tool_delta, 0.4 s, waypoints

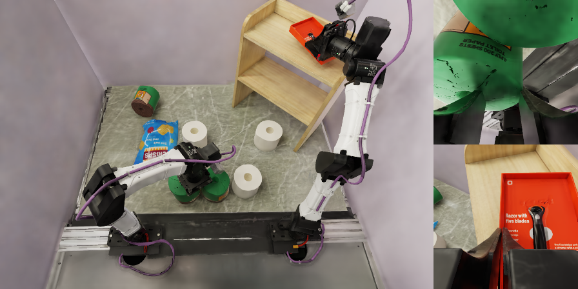R 309 484 669, -52 15 84, 85 0 52, 2. L -91 858 310, 1 100 5, 54 4 -84, 39. Camera 976, 2 86 51, 100 -2 0

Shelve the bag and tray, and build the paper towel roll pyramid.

R496500502500499501498 L498500499500500500483
